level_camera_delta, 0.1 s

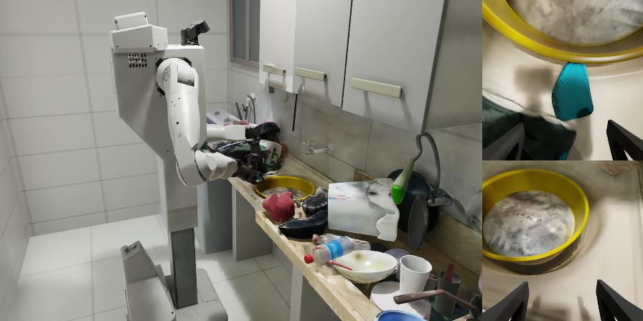R 87 698 1635, 70 54 47, 58 -4 -81, 58. L 112 789 2039, 23 96 -17, -73 5 -68, 70. Base. Head 0 57. Camera 799, 0 34 94, 100 0 0

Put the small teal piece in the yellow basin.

R500500500500500500501 L503501501500499499502 B500500500
